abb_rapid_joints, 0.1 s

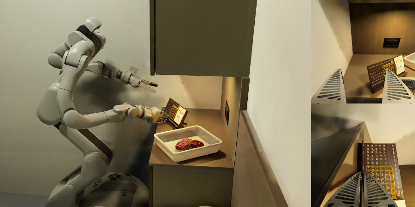R joints -65 -26 -33 -119 -68 7 27, 426 125 31, 58 70 -41, 38 20 90, 6. L joints 129 -4 -9 -164 -5 16 -6, 339 272 181, 94 2 -35, 2 -100 -1, 119. Camera 554 -1766 822, -10 93 -34, 99 10 0
T_ROB_R: MoveAbsJ [-64.9,-26.1,-32.6,-118.5,-68.4,6.7,26.5], vmax, fine, tool0;
T_ROB_R: g_MoveTo 6.5;
T_ROB_L: MoveAbsJ [128.5,-4.4,-9.3,-163.8,-5.5,15.7,-5.9], vmax, fine, tool0;
T_ROB_L: g_MoveTo 118.7;

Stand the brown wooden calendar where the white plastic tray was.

T_ROB_R: MoveAbsJ [-64.2,-25.3,-33.1,-117.2,-69.2,6.5,25.8], vmax, fine, tool0;
T_ROB_R: g_MoveTo 0.0;
T_ROB_L: g_MoveTo 118.6;
